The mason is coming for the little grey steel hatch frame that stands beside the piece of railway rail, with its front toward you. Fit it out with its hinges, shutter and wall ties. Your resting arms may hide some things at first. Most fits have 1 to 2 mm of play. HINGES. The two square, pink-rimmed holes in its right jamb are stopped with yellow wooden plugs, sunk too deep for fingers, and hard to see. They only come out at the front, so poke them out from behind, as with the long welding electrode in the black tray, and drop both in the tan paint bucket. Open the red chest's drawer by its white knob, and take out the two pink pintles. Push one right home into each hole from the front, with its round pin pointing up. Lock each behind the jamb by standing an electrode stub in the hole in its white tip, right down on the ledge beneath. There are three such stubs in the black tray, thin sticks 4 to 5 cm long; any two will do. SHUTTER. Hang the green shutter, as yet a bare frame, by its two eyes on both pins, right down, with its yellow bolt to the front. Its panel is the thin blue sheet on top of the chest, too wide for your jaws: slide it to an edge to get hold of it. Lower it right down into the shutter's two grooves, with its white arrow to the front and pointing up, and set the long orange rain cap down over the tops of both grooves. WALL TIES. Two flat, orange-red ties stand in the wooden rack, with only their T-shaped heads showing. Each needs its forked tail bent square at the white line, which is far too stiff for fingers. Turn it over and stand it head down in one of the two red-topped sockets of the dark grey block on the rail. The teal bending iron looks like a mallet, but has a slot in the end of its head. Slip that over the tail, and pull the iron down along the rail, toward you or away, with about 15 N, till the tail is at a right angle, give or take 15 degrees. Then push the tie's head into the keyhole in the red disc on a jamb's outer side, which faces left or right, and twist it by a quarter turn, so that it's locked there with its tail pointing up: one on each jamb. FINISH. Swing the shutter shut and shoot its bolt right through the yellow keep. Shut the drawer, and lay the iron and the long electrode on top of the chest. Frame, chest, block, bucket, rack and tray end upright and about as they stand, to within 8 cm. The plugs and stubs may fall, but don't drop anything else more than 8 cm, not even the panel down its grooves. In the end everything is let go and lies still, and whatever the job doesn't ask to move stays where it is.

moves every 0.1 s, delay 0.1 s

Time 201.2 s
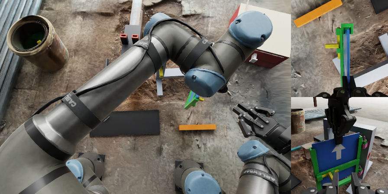C574 R579640280443535574579499561022 L553645308501600504408499539004

L500513500
L500509500
L500505501
L500502501
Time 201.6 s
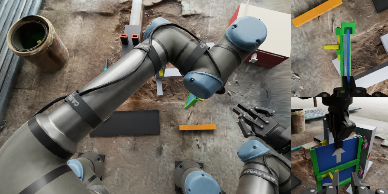C574 R579640280443535574579499561022 L553648308501600504408499539004

hold
hold
hold
hold
L500500500500500499517
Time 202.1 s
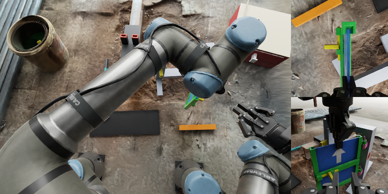C574 R579640280443535574579499561022 L553648308501600503408499539004

L500499500500500499517
L500488500500500499517
L500476499500500500506
L501462498501503500524
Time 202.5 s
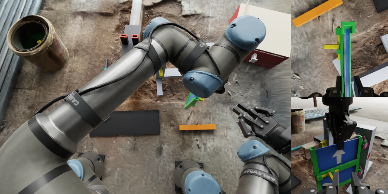C574 R579640280443535574579499561022 L553646308501600503408500539021

L502457497502506500524
L507466490507520498523
L511480483510531497510
L516495472511541497500
